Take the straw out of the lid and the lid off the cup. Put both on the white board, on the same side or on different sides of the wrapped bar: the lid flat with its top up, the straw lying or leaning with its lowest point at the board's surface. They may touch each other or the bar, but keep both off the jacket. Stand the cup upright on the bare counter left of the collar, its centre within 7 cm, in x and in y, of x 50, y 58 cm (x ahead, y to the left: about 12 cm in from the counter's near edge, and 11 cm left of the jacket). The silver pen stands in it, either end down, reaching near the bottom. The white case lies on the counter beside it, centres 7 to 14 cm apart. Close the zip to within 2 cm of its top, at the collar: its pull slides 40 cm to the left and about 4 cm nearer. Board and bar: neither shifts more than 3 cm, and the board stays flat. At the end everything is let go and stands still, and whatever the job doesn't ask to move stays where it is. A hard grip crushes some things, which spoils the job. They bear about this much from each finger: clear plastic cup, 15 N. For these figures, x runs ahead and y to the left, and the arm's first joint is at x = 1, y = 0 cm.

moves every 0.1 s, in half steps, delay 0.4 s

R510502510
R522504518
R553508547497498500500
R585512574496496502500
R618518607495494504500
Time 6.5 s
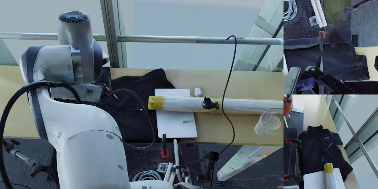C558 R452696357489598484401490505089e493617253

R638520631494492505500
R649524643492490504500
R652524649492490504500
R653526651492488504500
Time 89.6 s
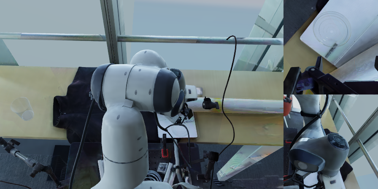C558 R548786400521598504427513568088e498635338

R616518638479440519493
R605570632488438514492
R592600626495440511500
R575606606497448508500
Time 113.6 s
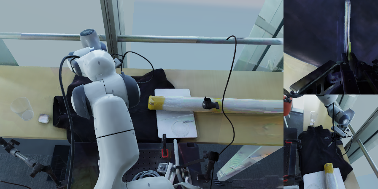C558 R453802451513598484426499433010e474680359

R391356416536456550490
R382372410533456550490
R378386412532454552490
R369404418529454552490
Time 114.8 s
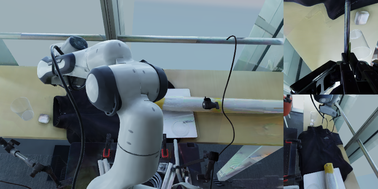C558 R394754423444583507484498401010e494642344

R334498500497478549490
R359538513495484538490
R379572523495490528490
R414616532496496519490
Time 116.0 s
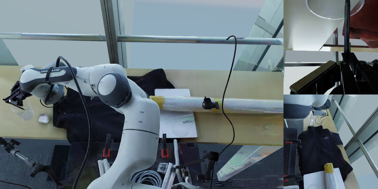C558 R344768404415549481521499402010e488687362

R500564527502504497490
R502556528501504496490e472522495
R503548527502504494490e473516496
R503540527502504494514
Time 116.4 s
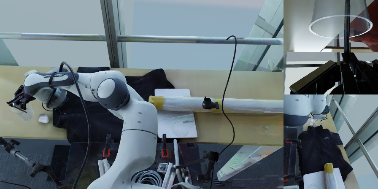C558 R343777406414547482520499402010e486696362

R504534525501504496510
R507534525501504496510
R507536525501504496500
R505530521
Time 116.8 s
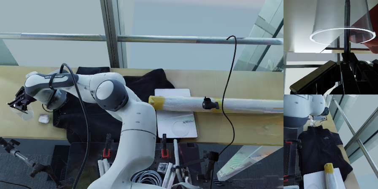C558 R342780406414547482520500402010e485698362

R500522514
R497512508
R498504503
hold
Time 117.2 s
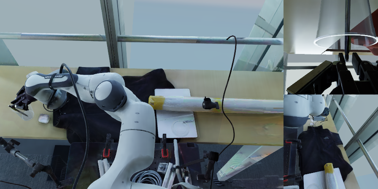C558 R343783408414549483519500402020e484698362

hold
R504498498
R504498498
R502498497
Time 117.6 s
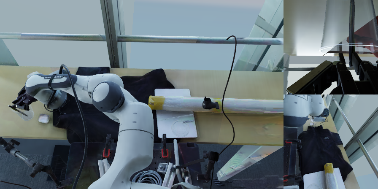C558 R343785410414549484519500402020e483700362

R502498497
R502498497
R502498497
R502498497
R502498497
R502498497
R502498497
R502498497
R504498498
R503498500
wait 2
R498496499
R498496499
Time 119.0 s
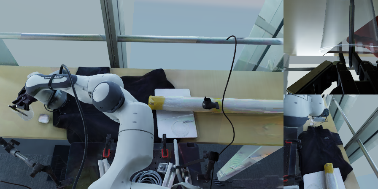C558 R343785409414549484519500402020e483700362

R507488500
R517478504
R536460508500500500505
R552444510501500498505
R565426509501500498527
R571416506500500497523
R567420503498500496535
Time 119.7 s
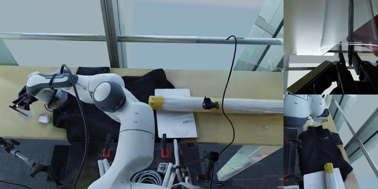C558 R344784410414549484518500402021e485699362

R560430498498500496525
R543450494496500495521
R529464493496500495512
R515480493
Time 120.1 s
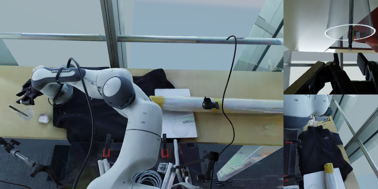C558 R352774413413548485518501402042e493693363

R503488495
R500492497
R500494500
R500494503
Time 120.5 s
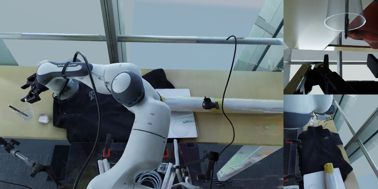C558 R359767413414548484519501402068e499686362

R500494503
R500494503
R500496503
hold
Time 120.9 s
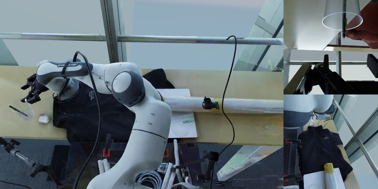C558 R359766412414548484519501402068e500685362

hold
hold
R500504500
R500504500
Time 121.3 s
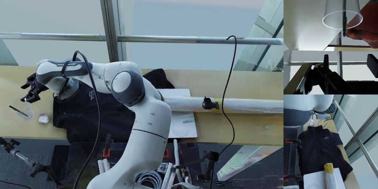C558 R359765412414549484518500402068e500684362

R499504502
R499504502
R499504502
R499504502
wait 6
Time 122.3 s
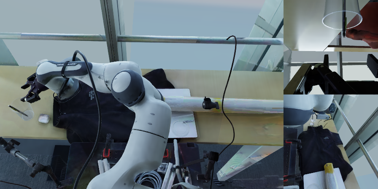C558 R359765412414549484518499402068e500683362

hold
hold
hold
hold
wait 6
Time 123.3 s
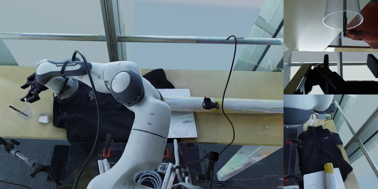C558 R359766413414549484518500402068e499684362

done
